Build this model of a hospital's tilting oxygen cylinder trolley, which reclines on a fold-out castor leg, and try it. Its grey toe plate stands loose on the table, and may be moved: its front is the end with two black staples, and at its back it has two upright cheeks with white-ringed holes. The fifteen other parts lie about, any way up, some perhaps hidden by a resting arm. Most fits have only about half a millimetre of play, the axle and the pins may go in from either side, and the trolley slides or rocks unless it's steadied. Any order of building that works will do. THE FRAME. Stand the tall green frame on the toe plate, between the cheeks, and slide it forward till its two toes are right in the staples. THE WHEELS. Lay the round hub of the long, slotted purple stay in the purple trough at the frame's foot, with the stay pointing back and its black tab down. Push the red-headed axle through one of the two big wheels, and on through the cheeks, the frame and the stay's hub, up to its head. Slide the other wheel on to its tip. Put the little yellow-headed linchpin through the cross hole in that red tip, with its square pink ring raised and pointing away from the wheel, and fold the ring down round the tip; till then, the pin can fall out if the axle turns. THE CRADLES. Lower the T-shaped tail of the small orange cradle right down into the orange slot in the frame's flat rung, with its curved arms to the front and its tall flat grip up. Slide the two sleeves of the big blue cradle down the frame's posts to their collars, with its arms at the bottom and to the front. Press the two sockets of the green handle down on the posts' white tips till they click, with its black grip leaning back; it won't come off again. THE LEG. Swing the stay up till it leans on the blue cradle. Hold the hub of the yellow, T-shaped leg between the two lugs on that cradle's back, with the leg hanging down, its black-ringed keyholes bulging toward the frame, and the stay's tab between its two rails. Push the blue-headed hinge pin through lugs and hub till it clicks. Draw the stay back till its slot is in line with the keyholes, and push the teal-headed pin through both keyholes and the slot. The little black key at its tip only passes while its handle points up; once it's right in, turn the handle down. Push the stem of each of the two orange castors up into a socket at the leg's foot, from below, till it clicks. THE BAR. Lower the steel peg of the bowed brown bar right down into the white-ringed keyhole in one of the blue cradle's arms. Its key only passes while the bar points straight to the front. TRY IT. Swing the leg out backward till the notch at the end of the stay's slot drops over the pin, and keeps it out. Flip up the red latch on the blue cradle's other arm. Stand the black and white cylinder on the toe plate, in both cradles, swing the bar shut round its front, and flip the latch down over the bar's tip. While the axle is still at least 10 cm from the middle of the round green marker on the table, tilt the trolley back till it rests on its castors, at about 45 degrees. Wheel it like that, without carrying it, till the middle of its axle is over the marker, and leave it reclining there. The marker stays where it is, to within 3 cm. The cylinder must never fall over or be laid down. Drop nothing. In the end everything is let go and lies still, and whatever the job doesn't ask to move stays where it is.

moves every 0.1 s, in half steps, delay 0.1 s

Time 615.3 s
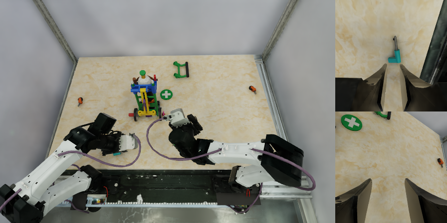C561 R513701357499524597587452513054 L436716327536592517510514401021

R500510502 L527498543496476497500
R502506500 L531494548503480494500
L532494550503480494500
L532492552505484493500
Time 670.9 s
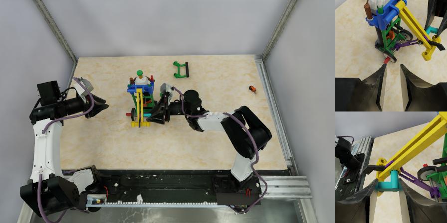C561 R468691355400498498497531595032 L430673361577534553557500418023

R506494499
R502494498
R500494502
R498494502
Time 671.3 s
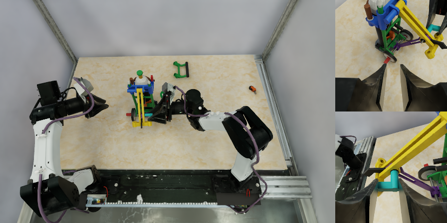C561 R469691355400498497497532595032 L430673361577534553557500418023

R498494502
R498496502
R498496502
R498496500
hold
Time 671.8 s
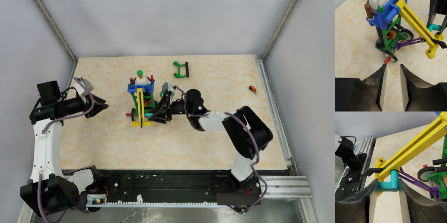C561 R469690355400497497496531595032 L430673361577534553557500418023

hold
hold
hold
R498500500
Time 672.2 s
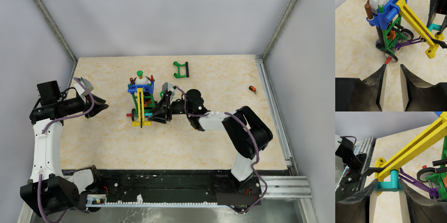C561 R469690355400497497496531595032 L430673361577534553557500418023

R500502500
R500502500500500500514
R500502500498500500508
R500502500498500498506
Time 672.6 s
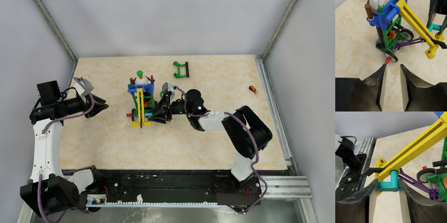C561 R469689354400495495493528596042 L430673361577534553557500418023

R499512506493504495500
R498518510491508492500
R498518512491508492500
R498518510491508492500
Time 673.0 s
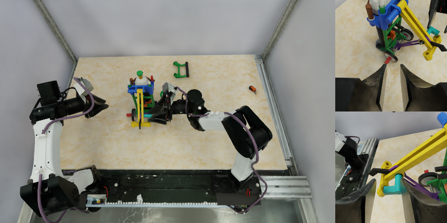C561 R469688354400494493492527596039 L430673361577534553557500418023

R514514511491506494500
R527512509495506495500
R537508506497504495500
R534508502
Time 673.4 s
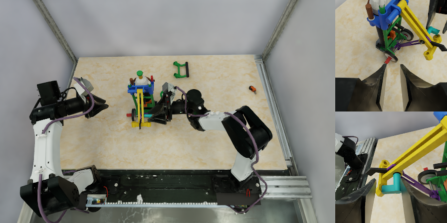C561 R470689355400496496495530595039 L430673361577534553557500418023

R535504498
R530502493
R532504491
R532504491
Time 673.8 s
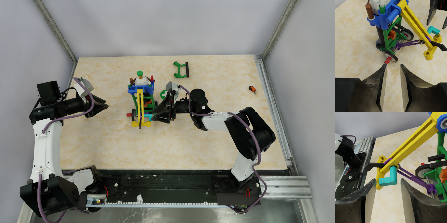C561 R473690356400497498497531595039 L430673361577534553557500418023

R532502491
R530502491
R524500490
R518500491
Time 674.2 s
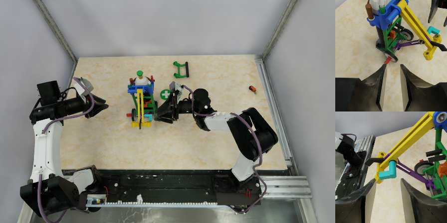C561 R477690356400497498497532595039 L430673361577534553557500418023

R514500490
R512500490
R512500490
R512498490
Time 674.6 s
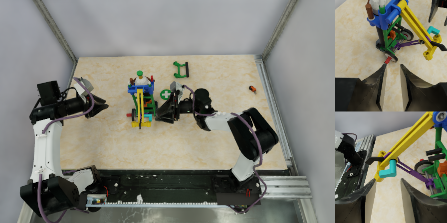C561 R477690356400497498497532595039 L430673361577534553557500418023

R509498493
R505496497
hold
hold
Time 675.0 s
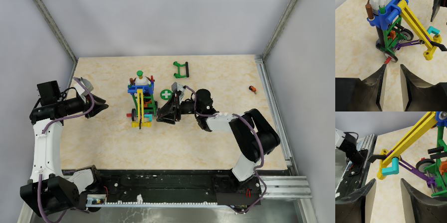C561 R478690355400497497496532595039 L430673361577534553557500418023

hold
hold
hold
hold
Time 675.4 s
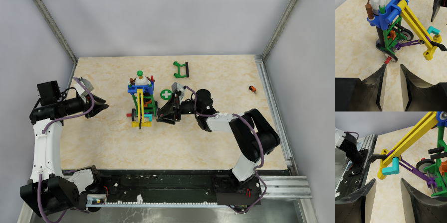C561 R479690355400497496496531595039 L430673361577534553557500418023

hold
hold
R507506519494506497484 L497504520503496494500
R516512537490514496484 L491506539508492491500
R528520561485522493488 L491508555511490486500
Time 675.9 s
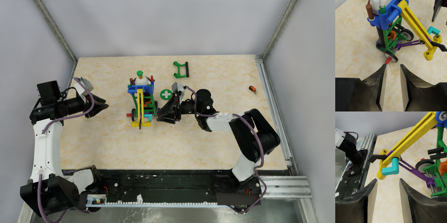C561 R479690356400497498497530595024 L430674363577533555558500418023

R535526579477528490500 L489502563515490484500
R526526563479524490500 L491494553514494486500
R525528571475526490500 L494490550514496486500
R528532578473528489500 L495490544515496484500
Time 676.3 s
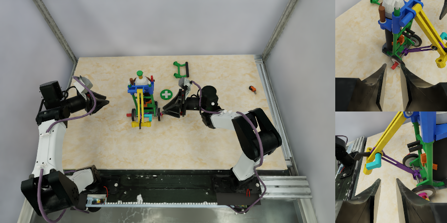C561 R485691364400499509508534594024 L429675369576527559562500421023

R529534582471528489500 L497492540513498484500
R535538591469532489500 L496494534513498484500
R537542591467534488500 L499488530515500484500
R535542583467532490500 L500490524515500484500
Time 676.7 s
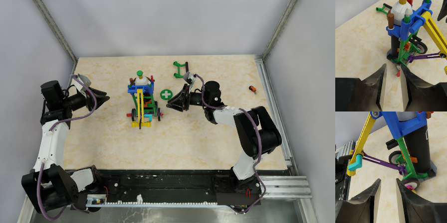C561 R490694374402504521521541589024 L428675374576520562564500423023

R536542585467532490500 L500490522513502484500
R538544587467534490500 L500488524513502484500
R536542585467532490500 L498488522513502484500
R538542587467534490500 L500490512513502486500
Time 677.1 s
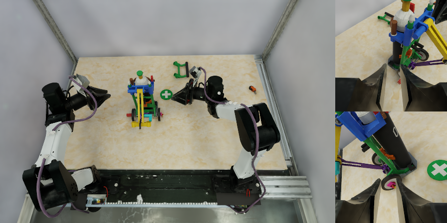C561 R497697387408511537538548579024 L429675377577510563564499423023

R540544588465534490500 L501490504514504486500
R539542584467532490500 L502488500514504488500
R543546584467534490500 L503488496514504488500
R545548585465534490500 L501490496512502488500
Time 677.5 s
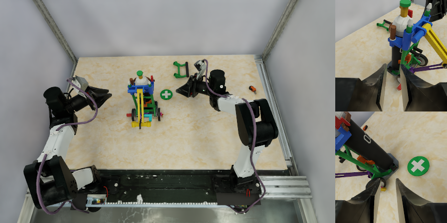C561 R503700399415519548550554568024 L430675377578502562562499422023

R541546580467532490500 L501490494512502488500
R543546582467534492500 L501492492512502488500
R545548583467534492500 L500492490512502488500
R542548576469534493500 L500492488512502488500
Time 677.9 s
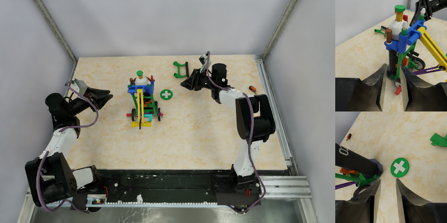C561 R509703409422527557560557556024 L432675375580496560560499420023

R545548581467534492500 L501490482512504490500
R547548581467536490500 L502490478512504490500
R544546578469534493500 L502490476512504490500
R548548579469536491500 L498492486507500493500
